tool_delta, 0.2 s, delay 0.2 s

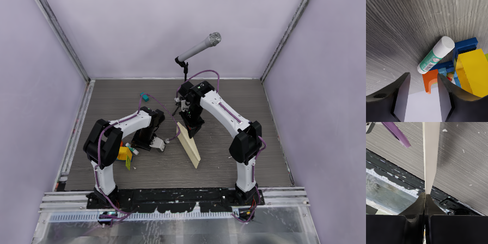R 51 777 394, -24 96 -16, 85 28 45, 1. L -223 905 407, -30 94 -13, -25 -21 -95, 40. Camera 951, 2 86 51, 100 -2 0

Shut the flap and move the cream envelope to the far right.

R494502496497500496499 L491502490499497504501
